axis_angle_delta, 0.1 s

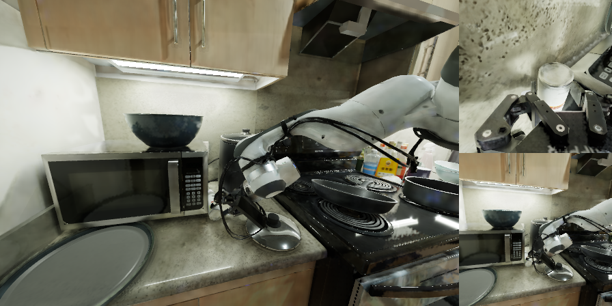R 755 232 -18, 55 52 -65, 16 70 70, 57. Camera 264 424 335, 88 -43 -21, -43 -90 3

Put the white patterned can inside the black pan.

position: 0.1 0.2 -0.2; rotation: -0.82 -0.23 0.52 1.4; gripper: 5.8
